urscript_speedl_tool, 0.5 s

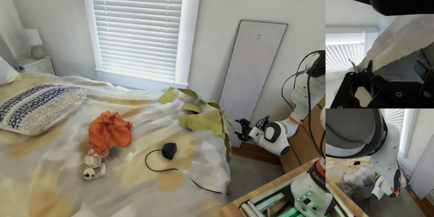R 541 754 927, -38 26 89, 9 97 -24, 88. Camera 712, 2 56 83, 100 -4 0

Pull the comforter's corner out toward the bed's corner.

speedl(in_tool([0.000, -0.001, 0.001, 0.00, 0.00, 0.00]), a=5)
rq_move(0)
